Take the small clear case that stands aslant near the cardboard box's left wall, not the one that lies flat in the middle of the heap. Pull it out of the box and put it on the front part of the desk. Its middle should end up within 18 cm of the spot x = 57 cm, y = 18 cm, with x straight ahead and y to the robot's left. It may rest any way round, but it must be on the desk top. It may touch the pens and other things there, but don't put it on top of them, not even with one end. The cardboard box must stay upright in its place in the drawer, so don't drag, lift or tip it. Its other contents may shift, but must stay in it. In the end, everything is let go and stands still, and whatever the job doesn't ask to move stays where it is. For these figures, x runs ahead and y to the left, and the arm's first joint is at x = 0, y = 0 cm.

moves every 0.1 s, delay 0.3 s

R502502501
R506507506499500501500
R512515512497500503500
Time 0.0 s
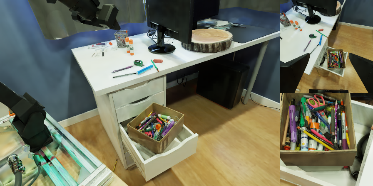C535 R468535410548568556575502434087

R519523517495500504500
R524532521494499505500
R529541524493499506500
R531549524493499507500
R533559523492500508500
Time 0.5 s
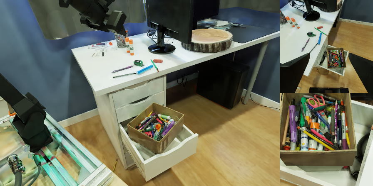C535 R474543415545573552575502433086

R532568521491499508500
R531576517491499509500
R527583513491499510500
R524586507492500510500
R519588503492500510500
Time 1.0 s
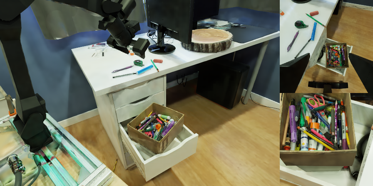C535 R488568425535584542575503434086

R512588498493499510500
R507585493494499509500
R503579490494500509500
R499572488495500508500
R497561488496500507500
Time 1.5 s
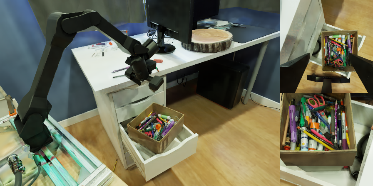C535 R498616426516594529575507434086

R494550489497499506500
R495536491498500504500
R497521495
R499508499
hold
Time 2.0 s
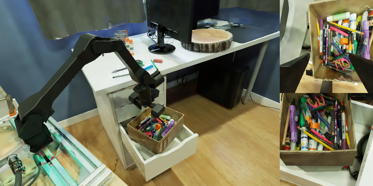C535 R496646420504598522573512433086

hold
hold
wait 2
R503503505499500501460
R506505509498500502460
R506505512498499501460
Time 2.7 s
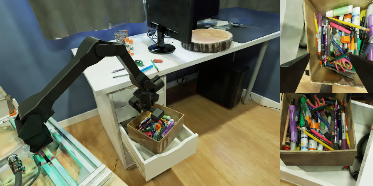C535 R495651419503598521573512433086

R503504508499500501460
R503503507499500501482
R504504508499500501494
R504504509499500501507
R503504509
